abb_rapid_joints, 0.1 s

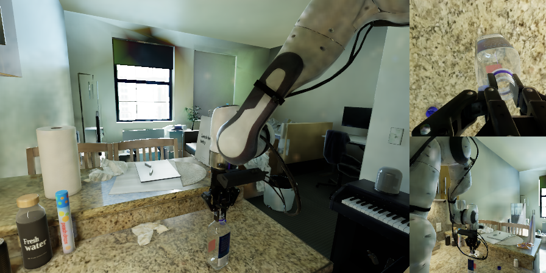R joints -14 11 29 -142 -9 152 22, 460 134 171, -1 1 -100, -2 100 1, 22. Camera -15 469 541, 85 -48 -19, -49 -87 3
MoveAbsJ [-13.9,10.9,28.8,-142.0,-9.4,152.3,22.5], vmax, fine, tool0;
g_MoveTo 22.1;

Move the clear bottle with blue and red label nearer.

MoveAbsJ [-13.2,12.3,27.7,-141.6,-11.8,153.4,24.3], vmax, fine, tool0;
g_MoveTo 0.2;
